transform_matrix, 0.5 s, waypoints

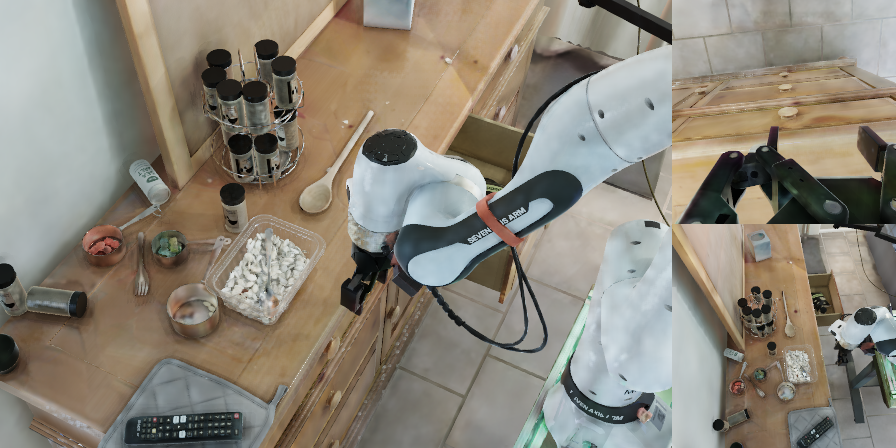R 380 74 359, 5 1 -100, 3 100 1, 70. Camera 20 768 1462, 33 -55 -77, -85 -52 0
matrix: -0.998 0.028 0.055 0.380 0.029 1.000 0.008 0.074 -0.055 0.010 -0.998 0.359; gripper: 0.070

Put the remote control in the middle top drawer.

matrix: -0.944 -0.329 0.009 0.467 -0.329 0.944 0.001 0.287 -0.009 -0.002 -1.000 0.388
